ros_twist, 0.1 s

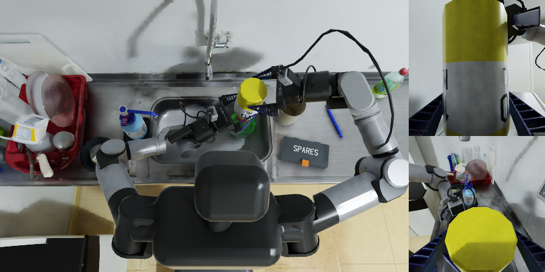R 401 -125 449, 12 93 -34, 99 -12 0, 102. L 405 -131 356, 35 -84 42, -92 -39 -2, 88. Camera -18 29 1218, 33 0 -94, -1 -100 0

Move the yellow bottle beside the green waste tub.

right_twist: {linear: {x: 0.000, y: 0.000, z: 0.000}, angular: {x: 0.00, y: 0.00, z: 0.00}}
right_gripper: {position: 0.103}
left_twist: {linear: {x: 0.003, y: 0.003, z: 0.002}, angular: {x: 0.00, y: 0.00, z: 0.00}}
left_gripper: {position: 0.048}
